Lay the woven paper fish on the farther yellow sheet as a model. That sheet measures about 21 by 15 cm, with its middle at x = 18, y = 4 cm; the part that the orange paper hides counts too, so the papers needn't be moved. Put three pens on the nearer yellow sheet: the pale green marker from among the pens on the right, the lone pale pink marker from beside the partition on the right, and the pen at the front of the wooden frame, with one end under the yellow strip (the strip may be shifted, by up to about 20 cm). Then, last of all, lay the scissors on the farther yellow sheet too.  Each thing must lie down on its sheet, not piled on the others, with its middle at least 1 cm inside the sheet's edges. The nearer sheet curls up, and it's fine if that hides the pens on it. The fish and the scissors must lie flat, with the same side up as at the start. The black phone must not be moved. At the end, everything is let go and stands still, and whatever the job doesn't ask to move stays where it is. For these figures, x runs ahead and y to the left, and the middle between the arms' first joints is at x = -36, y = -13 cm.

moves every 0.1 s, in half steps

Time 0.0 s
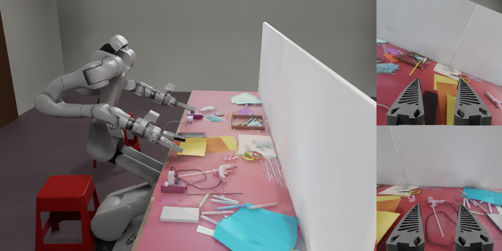C520 R491661627592538490491497400118e333619664 L507659757593535491503467406119e344619758

R510502503499494504500 L514504505505506504500
R521506509498486506500 L528510509508510506500
R542504517497476510500 L551506509511518508490e574598578
R554506521496468512500 L564508511514522511491e608614602
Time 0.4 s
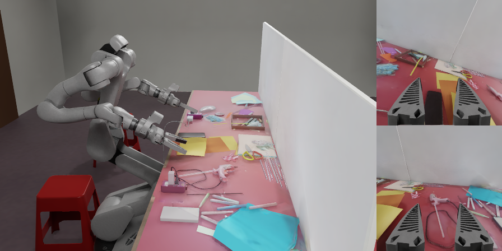C520 R495664629590544500503495400118e340629656 L512663760589543486497473404111e353630767

R563502523496464512500 L574506511520526510489
R563504523495464514500 L578508514518528509493
R543498513497478508500 L552500507511518506500
R543494510495480506495 L553500510512518507492
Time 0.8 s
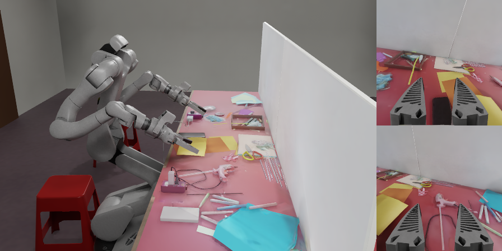C520 R505666633584552517523494403117e359647636 L524666763583551478484483403099e377645785

R544506515497474510495 L559512515514522511492e620504606
R540500507497480508500 L554508518514518508500e596488595
R542500507494478508500e583502404 L554508528517518508493
R545506517496472512500e596488390 L559516528518522513492
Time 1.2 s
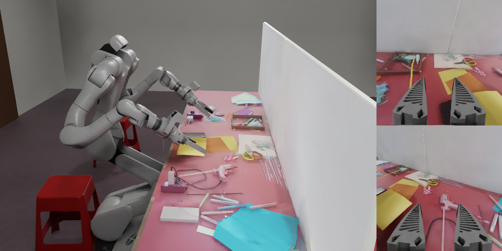C520 R512668636575558530539496408113e375650619 L534669766575559471472489405086e396643802

R538502503494480508500 L549508522516518509500e580438590
R537500508494478508500 L551506536518516509492
R539508522495470514500 L556514532518522513492
R535500507496480509500 L547504528514516508500e566406568
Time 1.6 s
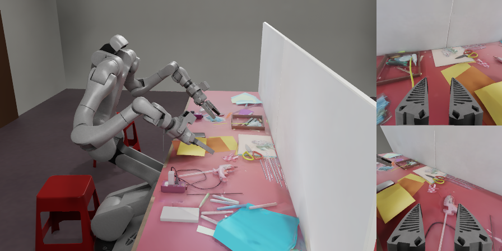C520 R518670639565565540555497416113e392645603 L543672770566568468459496409075e413629818

R541496506494480508494 L543498535508500506495e552440537
R542506524496470512494e590440428 L539510535504490511495
R550498517492476511495e601436433 L540504533502482511493
R550492507489488512500 L539496527497476510500e554472508
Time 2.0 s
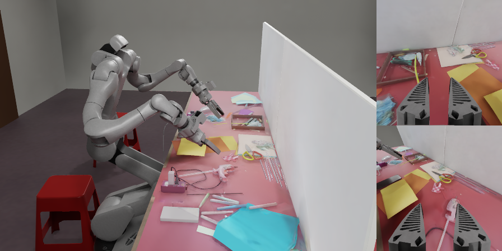C520 R524674645550572548568502426106e408637593 L549674775562574473467494406067e423623821

R542490507490498510500 L536498535497472510493e547470508
R540484503490504507500 L538498539498472509500
R531488509490504507500 L541498539497470510493
R529488512492504507500 L539498535494466511495e553474500
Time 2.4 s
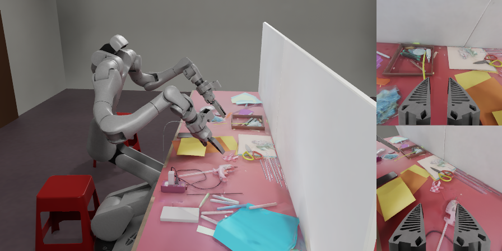C520 R529675648544579543567502426106e423633592 L555676781560579484487490401057e433620821

R528488513494506505500e556442472 L544496541494464511491e549446512
R530490500491506506500 L543496553498462513494
R535486497489506504500 L543492553496464512492
R536484505489506504500 L544488548494464511500e548420509
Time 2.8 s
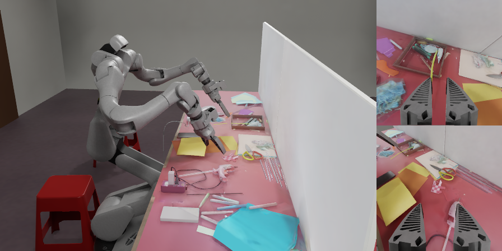C520 R531677653539584538565504424106e434623589 L561678787553584494512485402045e443610822

R540484507487506508495 L539490542494468511494e545394514
R544482511488508509495 L542478560500466507500
R557472518487510508500 L543474550499470504494
R551478531484508511500e604426539 L541472541498472503500
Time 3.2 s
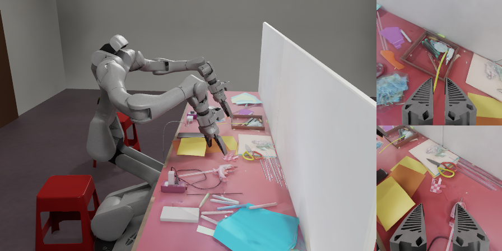C520 R533681657530591528561505421101e450612593 L565681794545589502532485407037e451594822

R562476544482508514500 L539470535498476503495
R573472553481510515500 L540466530497478500500
R560480556481508518494 L541464526497478500495
R553482553482508517494 L534474521496478502500
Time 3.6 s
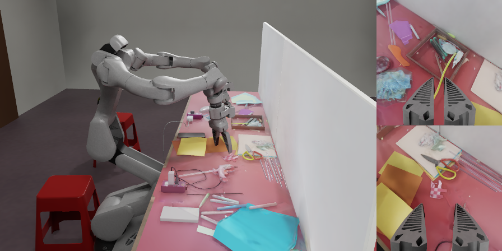C520 R542682665516598514554503416096e471599610 L568683798538592506547487413030e459584820

R545486544484508515495 L541464519497480498500
R537492541485506516500 L536470515497480500500
R532504537491502508500 L533496513497488500500
R534506531 L550490513499496494500
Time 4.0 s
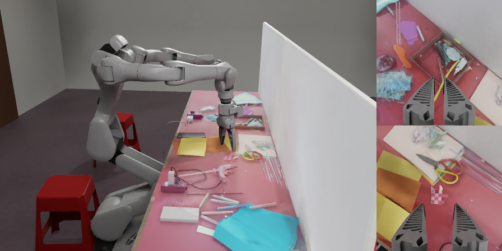C520 R548683671507600505551501414093e481588630 L573682802537593509556486418029e465578817

R516526522e506494535 L533514513
R506532515499500502500e504492528 L517524508
R515512516 L512520507
R515508514 L508520503
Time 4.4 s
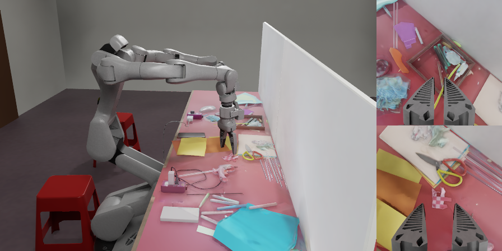C520 R549688674507600505551501414093e482587635 L578685804537592509556485418029e469579814

R508512503 L506520502e513490490
R502514501e500488503 L503518500e512488491
R500516500e502484501 L517494500
R511502508 L514498498
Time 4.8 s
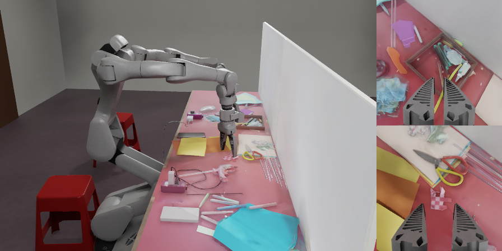C520 R549692673506600504551500414093e482587635 L578688804537592509556486418029e471578813

R510502507 L506510499
R506506502 L504512501
R504504501 L502510501
R502504501e500490503 L500506500
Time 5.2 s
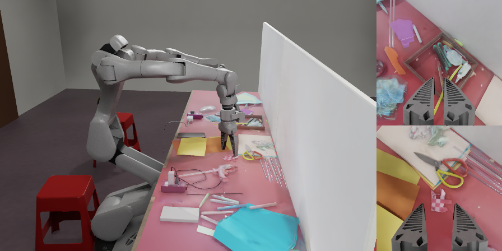C520 R550693674507600504551500414093e482586636 L579689804537592509556485418029e471579812

R500504500e502490501
R506494505
R504494505
R502496504
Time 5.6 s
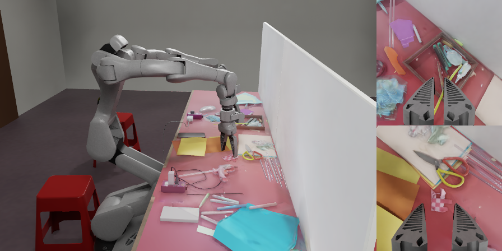C520 R550693674507600504551500414093e482585636 L579689804537592509556486418029e472579812

hold
hold
hold
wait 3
R503504500
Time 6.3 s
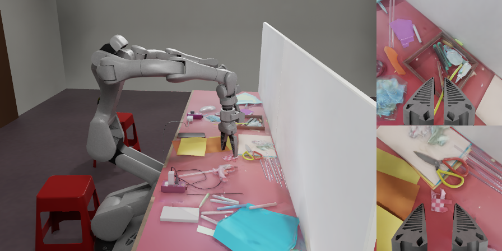C520 R550692674507600505551500414093e482585636 L579689804537592509556486418029e472579812

R506506499
R508510499
R506512499
R504514498
